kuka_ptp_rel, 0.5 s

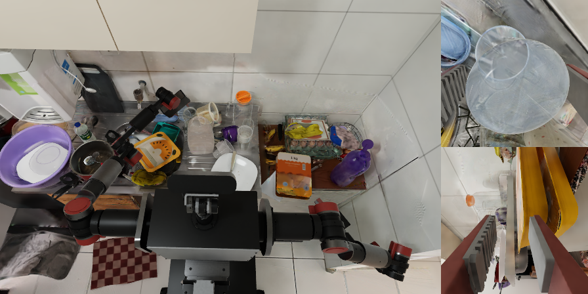R joints 83 -31 -143 -49 35 -81 114, 212 -526 87, 85 52 -1, -1 1 -100, 24. L joints -150 -97 140 -43 -33 70 -75, 674 178 200, 38 -16 -91, 53 -77 35, 68. Camera -166 -41 1321, 48 0 -88, 2 -100 1

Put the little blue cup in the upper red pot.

R: GRIP(23.3)
L: PTP_REL {A1 0.00, A2 -0.02, A3 -0.04, A4 0.07, A5 0.00, A6 -0.09, A7 0.27}
L: GRIP(54.0)
